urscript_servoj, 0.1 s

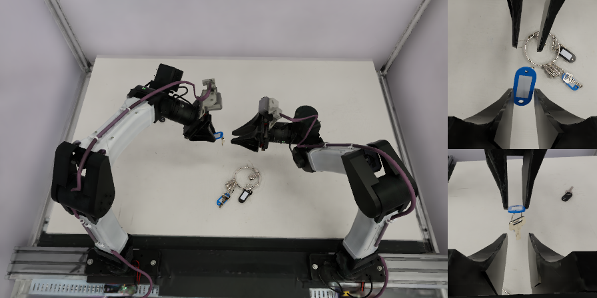R joints 24 103 46 57 -61 2, 320 2 175, 8 100 -1, 100 -8 -1, 20. L joints -20 98 79 -39 52 46, 324 66 178, 0 -83 -56, -99 -6 9, 22. Camera -171 21 956, 50 1 -87, 2 -100 0
servoj([0.4210, 1.7923, 0.7963, 1.0035, -1.0676, 0.0318]) # right
rq_move(200) # right
servoj([-0.3514, 1.7154, 1.3815, -0.6785, 0.9094, 0.7989]) # left
rq_move(192) # left

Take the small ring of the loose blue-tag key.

servoj([0.4220, 1.7882, 0.7926, 1.0014, -1.0622, 0.0363]) # right
rq_move(202) # right
servoj([-0.3520, 1.7252, 1.3863, -0.6874, 0.9066, 0.8010]) # left
rq_move(211) # left
